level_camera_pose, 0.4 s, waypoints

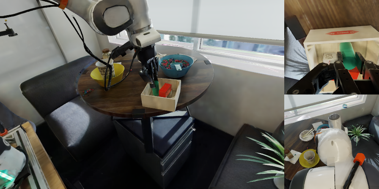R 11 320 486, 15 99 -7, 43 0 90, 28. Camera 393, -7 61 79, 99 12 0
R503580371515599493543500590028

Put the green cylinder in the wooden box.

R503583372515599493544500590000
